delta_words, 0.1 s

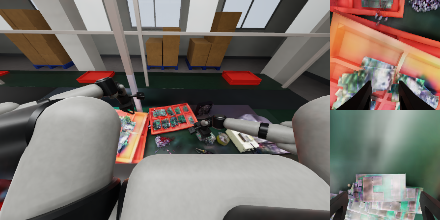R 265 621 356, 0 100 0, -31 -1 95, 77. L -198 419 394, 19 98 5, 27 0 -96, 29. Base. Camera 669, 1 72 70, 100 -1 0

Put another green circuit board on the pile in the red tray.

R left 1 down 9 near 2 tipaway 0 open 1 L right 0 tipaway 0 open 1 B500500500
